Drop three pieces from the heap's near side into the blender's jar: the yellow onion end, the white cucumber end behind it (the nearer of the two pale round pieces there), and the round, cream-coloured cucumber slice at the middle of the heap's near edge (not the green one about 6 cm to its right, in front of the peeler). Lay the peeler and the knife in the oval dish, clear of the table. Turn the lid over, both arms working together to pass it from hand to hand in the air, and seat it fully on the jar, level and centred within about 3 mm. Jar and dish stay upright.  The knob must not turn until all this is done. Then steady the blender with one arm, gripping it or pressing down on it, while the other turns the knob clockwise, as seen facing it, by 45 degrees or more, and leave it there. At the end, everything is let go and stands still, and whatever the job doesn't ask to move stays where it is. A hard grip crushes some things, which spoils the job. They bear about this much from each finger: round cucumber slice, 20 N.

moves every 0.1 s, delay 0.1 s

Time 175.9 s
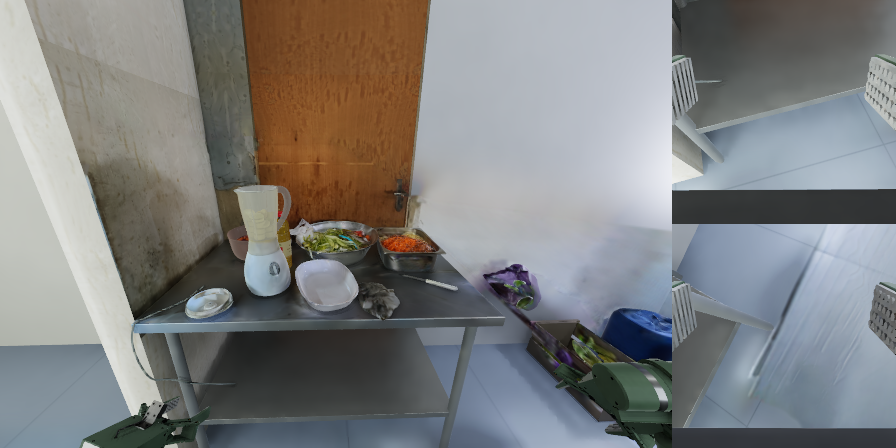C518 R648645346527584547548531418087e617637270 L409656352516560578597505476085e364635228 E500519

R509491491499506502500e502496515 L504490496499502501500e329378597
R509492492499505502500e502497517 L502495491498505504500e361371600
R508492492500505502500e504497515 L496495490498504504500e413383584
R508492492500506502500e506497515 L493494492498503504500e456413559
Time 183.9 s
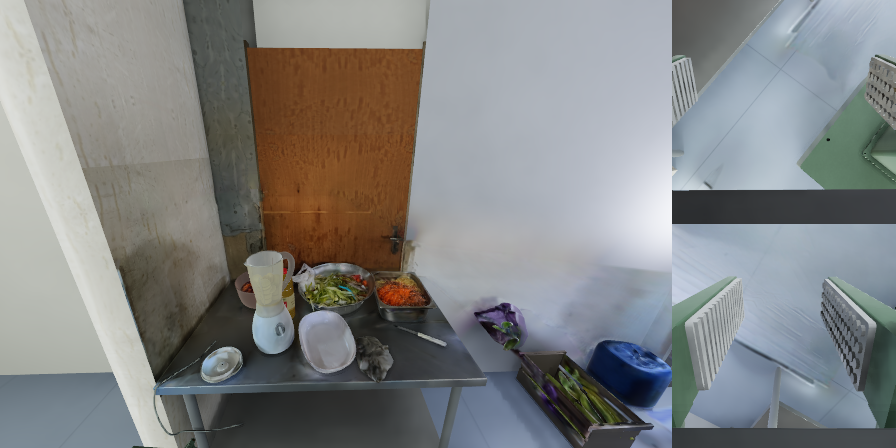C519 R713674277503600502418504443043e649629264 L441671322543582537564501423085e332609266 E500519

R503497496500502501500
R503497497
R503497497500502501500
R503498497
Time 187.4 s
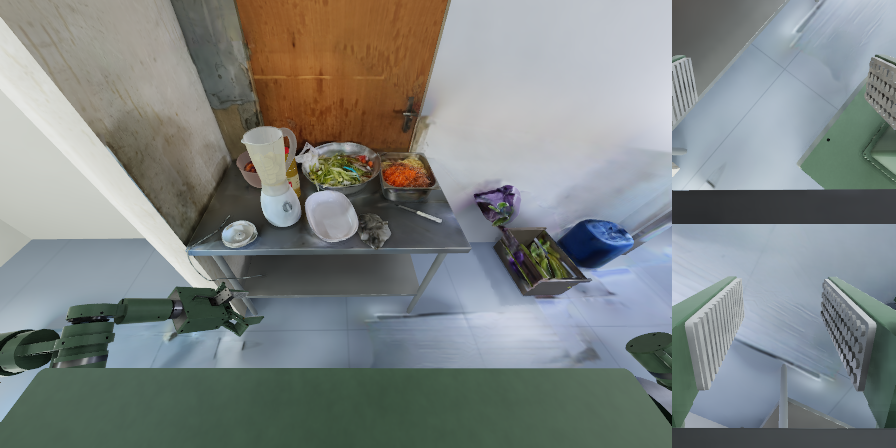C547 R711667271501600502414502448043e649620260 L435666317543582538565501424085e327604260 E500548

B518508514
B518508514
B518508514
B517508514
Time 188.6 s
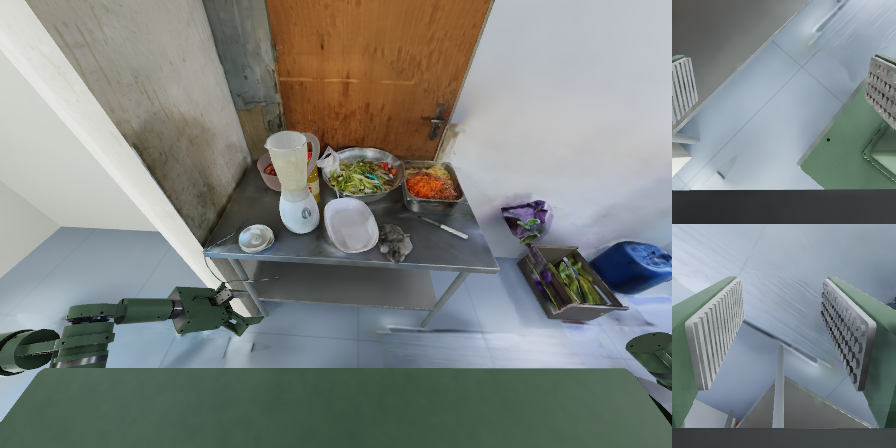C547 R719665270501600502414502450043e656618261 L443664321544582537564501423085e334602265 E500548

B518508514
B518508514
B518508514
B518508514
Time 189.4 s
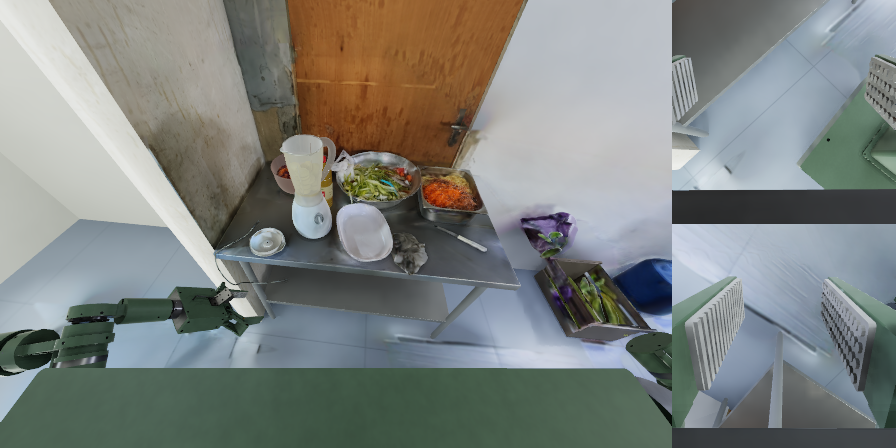C548 R715668273501600502414502449043e653622262 L439667320543582538565501424085e331606262 E500548

B518508514
B518508514
B518508514
B518508514
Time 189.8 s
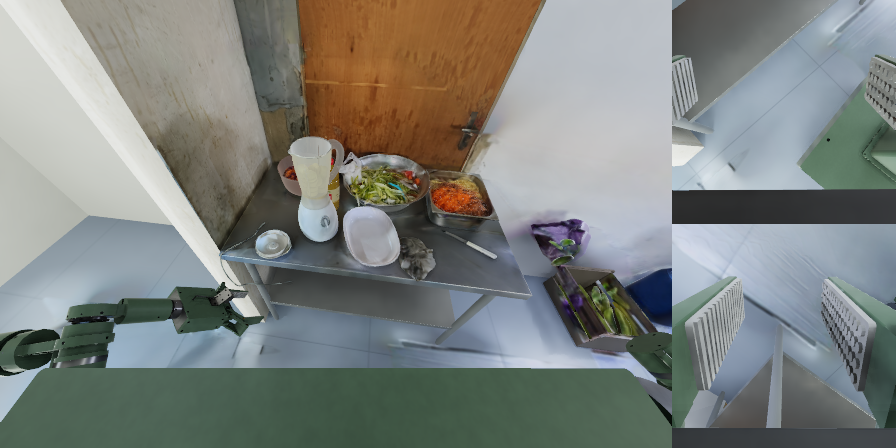C547 R717664267501600502414502449043e654617256 L441663315543582538564501423085e333601258 E500548

B518508514
B518508514
B518508514
B518508514
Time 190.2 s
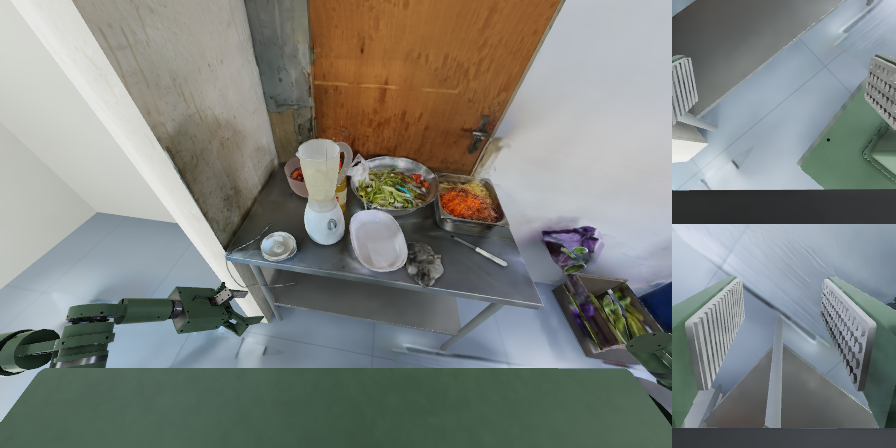C548 R717666272501600502414502449043e654619261 L441665319543582538564501424085e332603262 E500548

B518508514
B518508514
B518508514
B517508515
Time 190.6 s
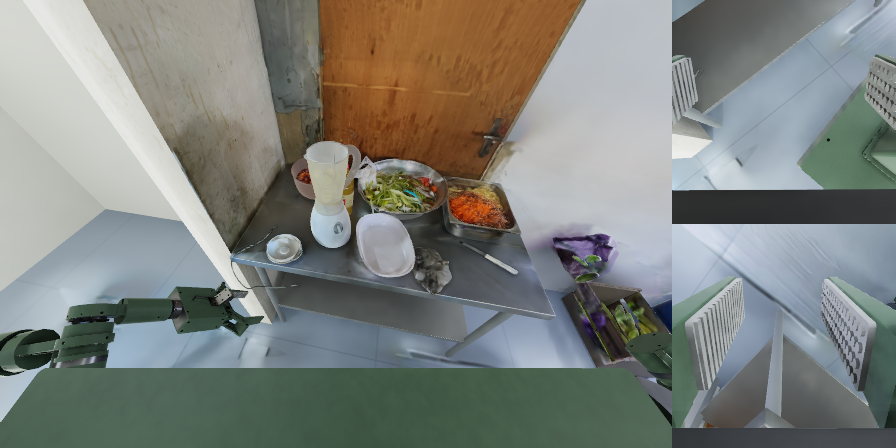C547 R715664272501600502414502448043e653617261 L439663318543582538565501424085e331601260 E500548

B518508515
B518508514
B518508514
B518508514
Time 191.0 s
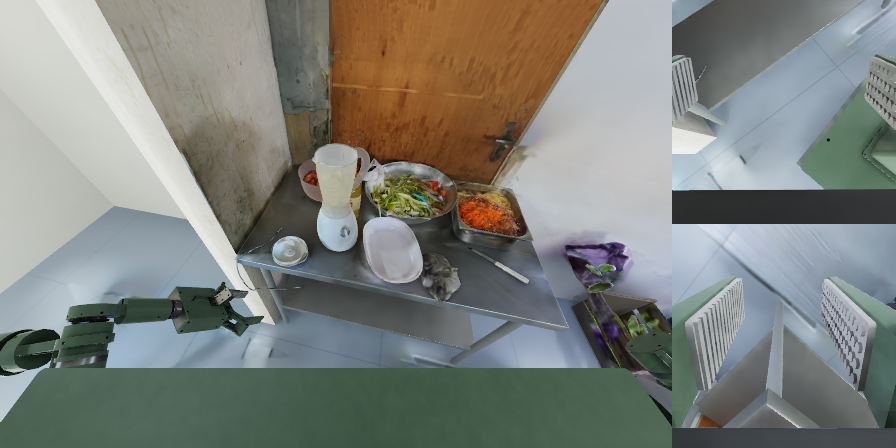C548 R713661272501600502414502448043e650615262 L437660319543582538565501424085e329599261 E500548

B518508514
B518508514
B518507514
B518507514
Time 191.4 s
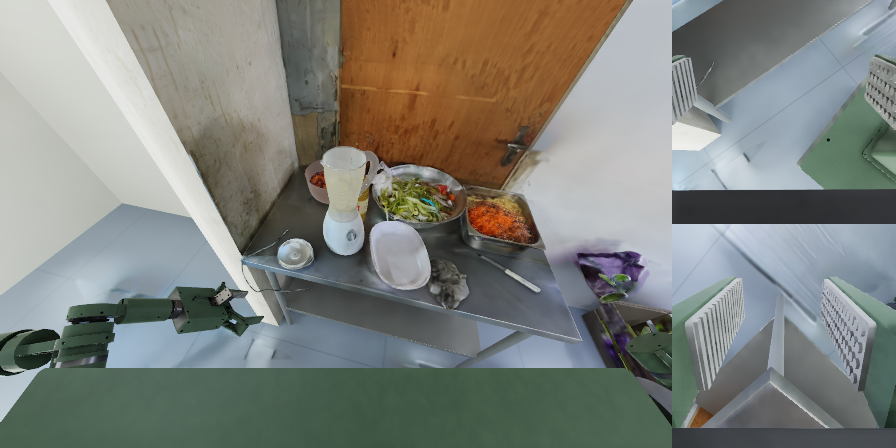C548 R719666273501600502414502449043e657619263 L443665320543582538565501424085e335603263 E500548

B518507514
B518508514
B518508514
B518508514
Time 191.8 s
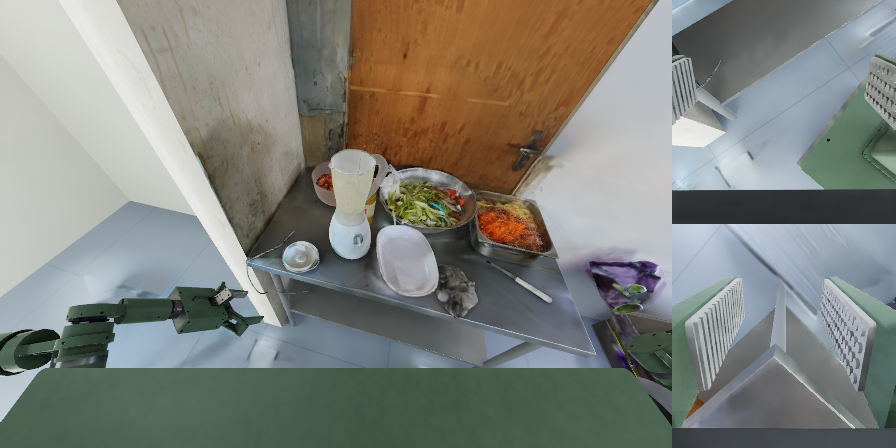C548 R714667270501600502414502449043e652621260 L438666318543582538564501423085e330605262 E500548

B518508514
B518508514
B518508514
B518508514
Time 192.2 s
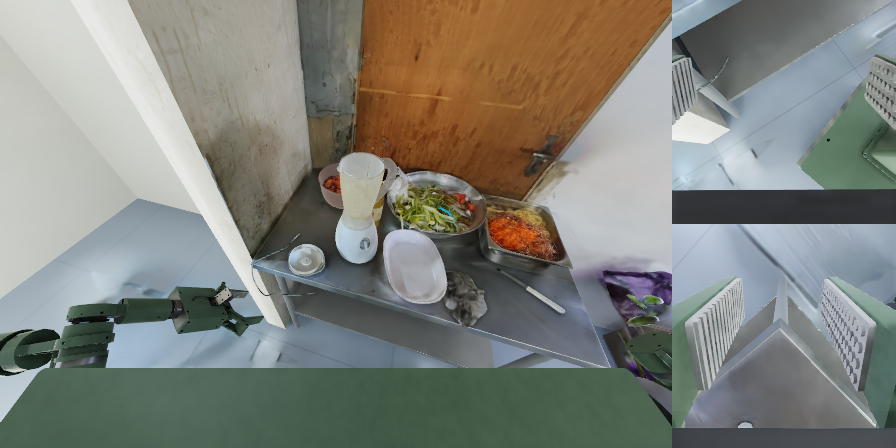C548 R717666270501600502414502449043e654619260 L441665319543582537564501423085e332603263 E500548

B518508514
B518507514
B518507514
B518507514
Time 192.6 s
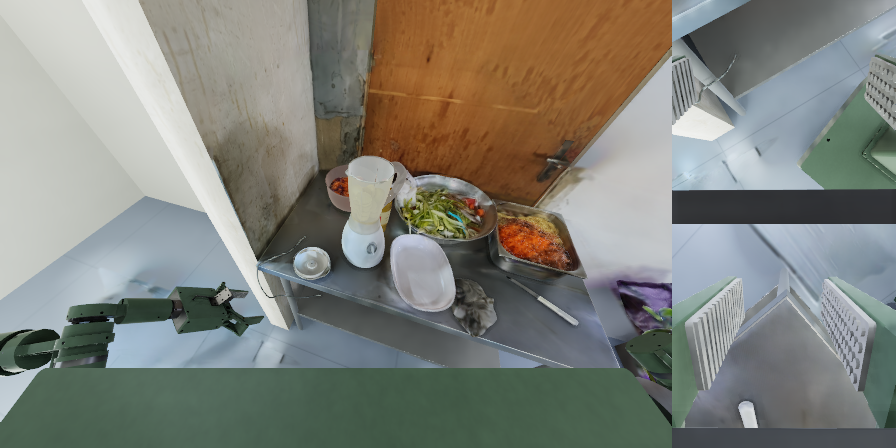C548 R715666271501600502414502449043e652619261 L439665320543582538564501423085e330603263 E500548

B518508514
B518508514
B518508514
B518508514
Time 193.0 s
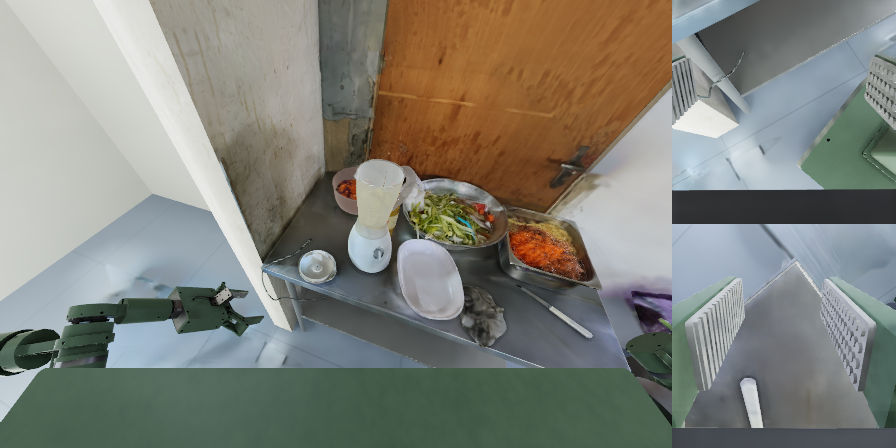C548 R714668272501600502414502449043e652621261 L438667319543582538564501423085e330605262 E500548

B518508514
B518508514
B518507514
B518507514
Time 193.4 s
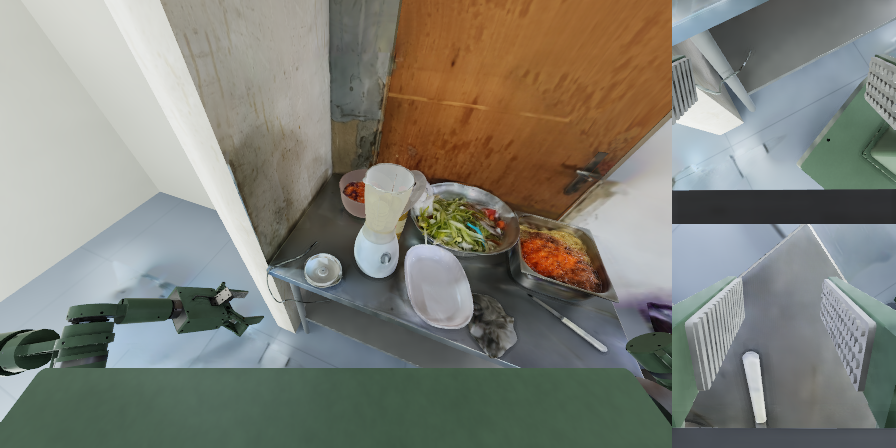C547 R714665274501600502415502448043e652619263 L438664319543582538565501424085e330603261 E500548

B518507514
B518508514
B518508514
B518508514
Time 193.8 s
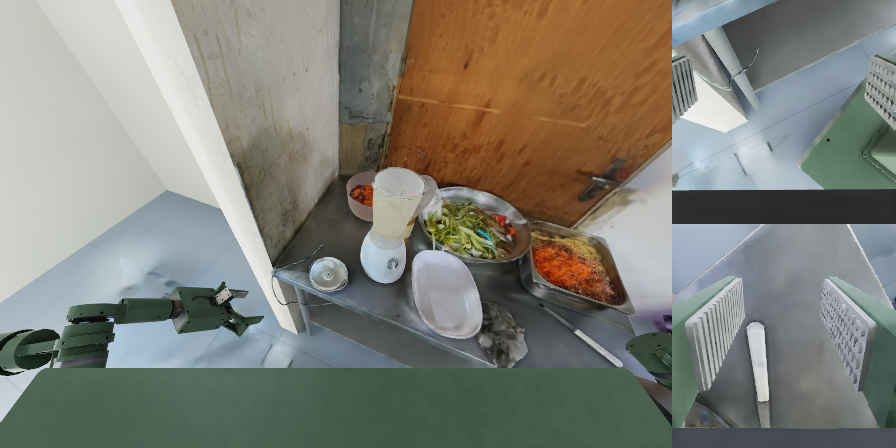C547 R716662276501600502414502449043e653616266 L440661325543582538564501423085e331600269 E500548

B518508514
B518507514
B518507514
B518507514
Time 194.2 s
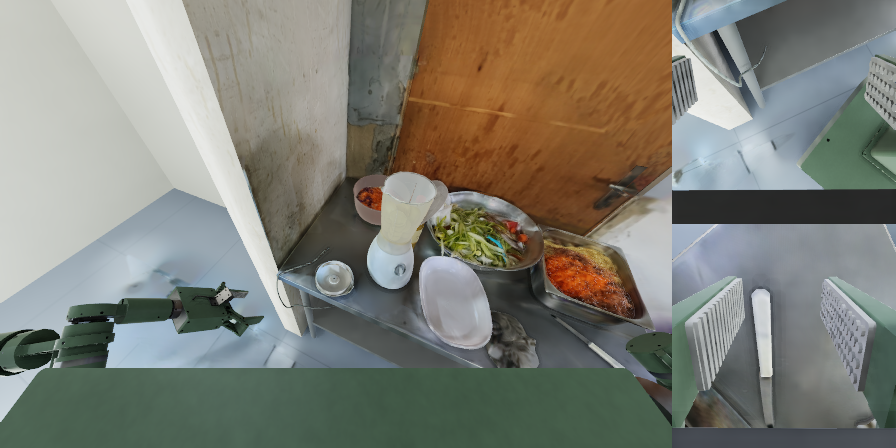C547 R712664271501600502414502449043e649618261 L436663320543582537564501423085e327602264 E500548

B518508514
B519508514
B519508514
B519508515
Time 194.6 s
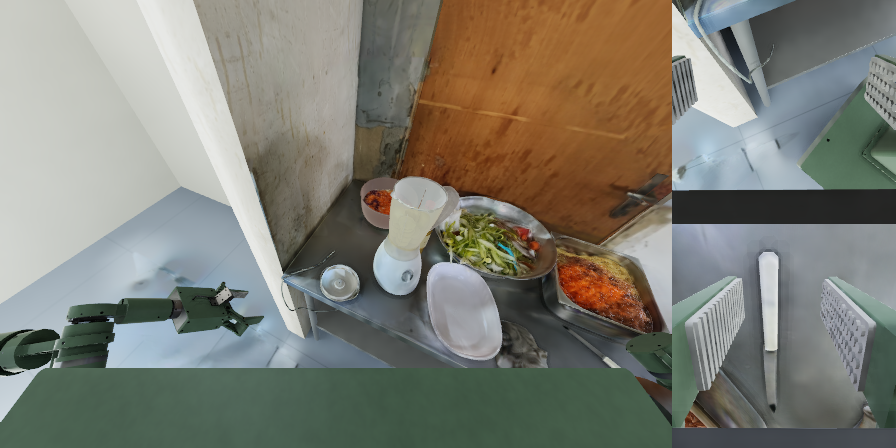C548 R719664273501600502414502449043e656617263 L443663321543582538564501423085e334601265 E500548

B518507514
B518507514
B518507514
B514506511
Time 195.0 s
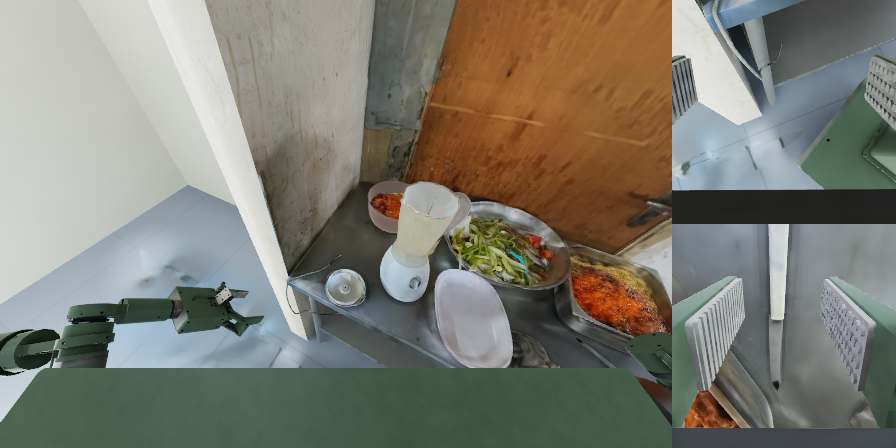C548 R717665267501600502414502450043e654619257 L441664318544582537563501423085e333603262 E500548

B509504507
B505502504
hold
hold
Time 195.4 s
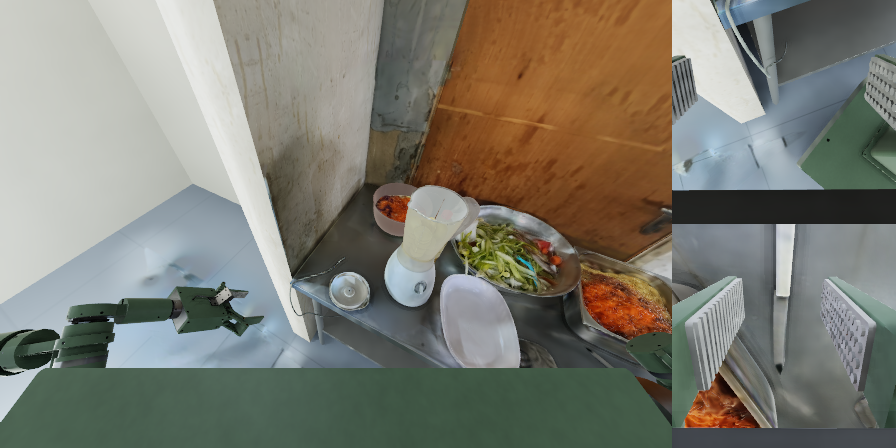C548 R718666268501600502413502450043e655619258 L442665320544582537563501422085e333603265 E500548

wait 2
R502502500e501500496
R505509499499500499500e502504485
R506517498e502508471
R503523498e502508463
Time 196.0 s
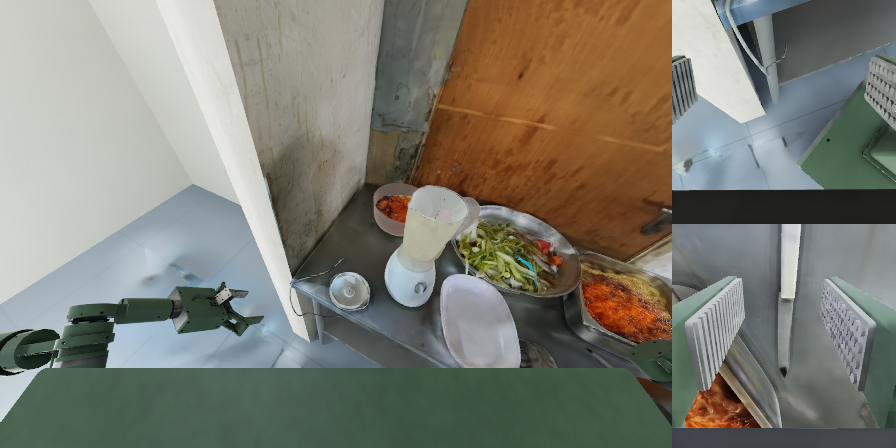C548 R719670268502600502413502450043e655621252 L442665320544582537563501422085e333603265 E500548

R499524496e500507462
R496522495500501501500e500504466
R495514495e500502478
R498505497e500500492
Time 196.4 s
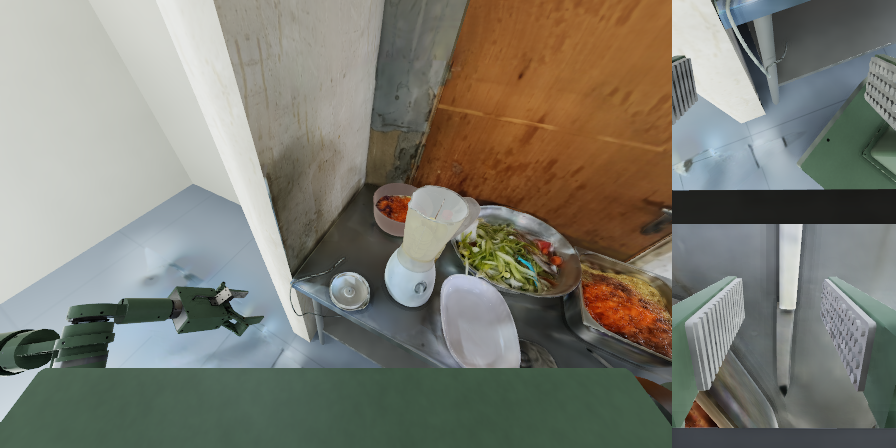C548 R718679267501600502413502452043e656623240 L442665320544582537563501422085e333603265 E500548

hold
hold
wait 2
R502503501e502498495
R506514503500499499500e505496481
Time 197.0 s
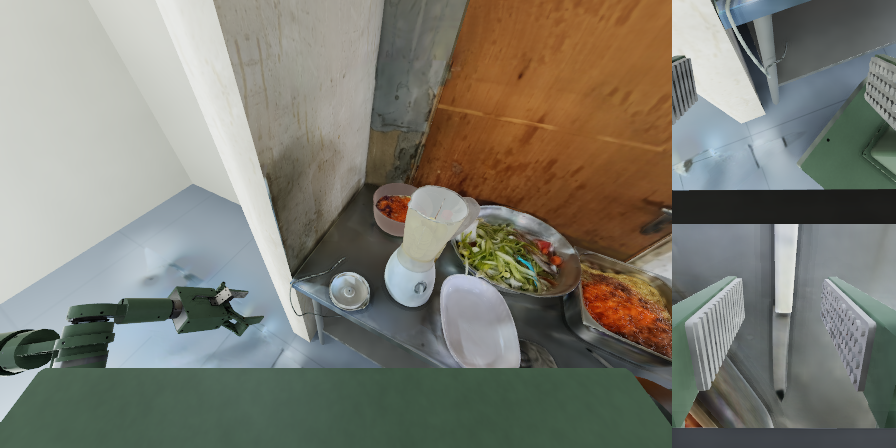C548 R718680267501600502413502451043e656622235 L442665320544582537563501422085e333603265 E500548

R506527502e507492467
R499534497499501500500e507489462
R494534493498502501500e506488465
R494524492498502502500e505490478
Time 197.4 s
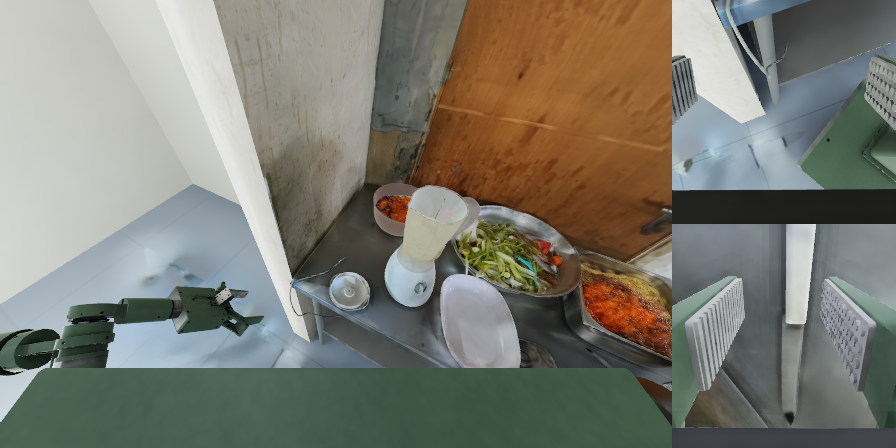C548 R719693268501600502412502452043e658620225 L442665320544582537563501422085e333603265 E500548

R497509494e502495491
R500500498
hold
hold
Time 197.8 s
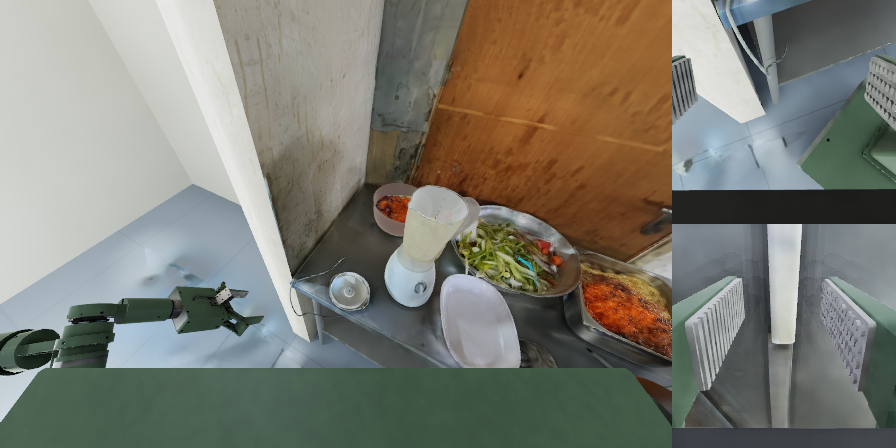C548 R718695267500600501412501453043e659618221 L442665320544582537563501422085e333603265 E500548

hold
R500505500
R499511501
R499511501
R499510500
R500507500
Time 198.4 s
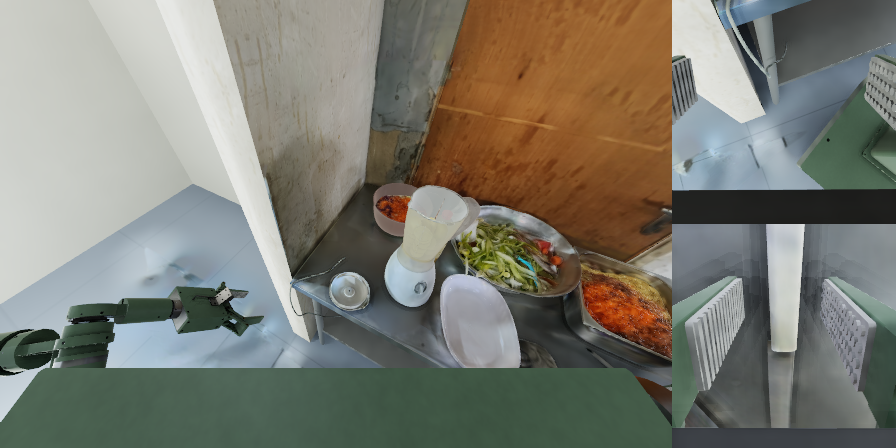C548 R718700267500600501412501453043e659619221 L442665320544582537563501422085e333603265 E500548

R500505500
R500502500500500500460
R500500500500500500460
R500500500500500500469
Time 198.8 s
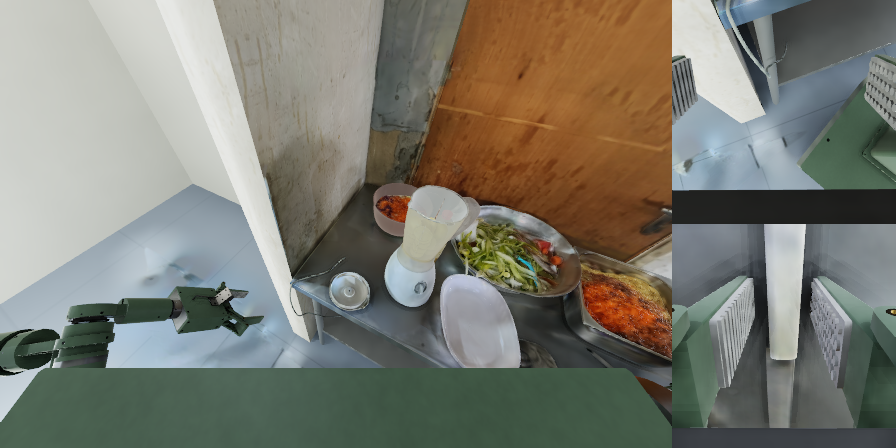C548 R718701267500600501412501453017e658619221 L442665320544582537563501422085e333603265 E500548

R500500500500500500484
R500500500500499500484
R499500500500499500484
R498494497
R497489495
